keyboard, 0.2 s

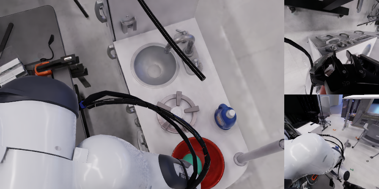R 24 1098 63, -3 84 54, -27 -53 80, 41. Camera 1130, 0 97 25, 100 0 0

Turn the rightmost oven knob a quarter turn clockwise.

> d5 r17 s1 k1 z41
